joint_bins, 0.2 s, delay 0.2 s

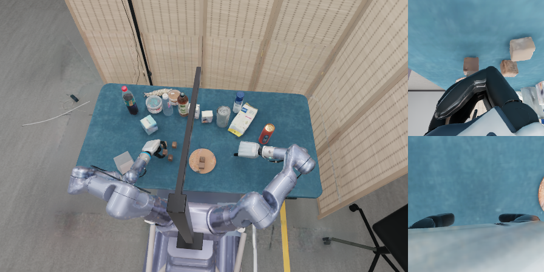R joints 53 -72 -19 -52 -127 78 10, 369 -230 107, 0 0 -100, 5 100 0, 61, tips -13 89 124, -24 139 140, -27 79 87, -39 82 70, -56 79 65. L joints -20 -85 -21 -105 45 49 33, 362 208 61, 0 -68 -74, 100 1 0, 29, tips 8 97 112, 28 125 138, 30 80 88, 41 82 68, 57 79 64. Camera -170 -46 1295, 47 3 -88, 10 -100 2

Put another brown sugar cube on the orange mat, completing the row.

128 128 128 128 128 128 128 168 128 128 128 128 128 128 128 128 128 128 128 128 128 128 128 125 117 134 134 148 138 141 0 128 128 128 128 128 128 128 128 128 128 128 128 128 128 128
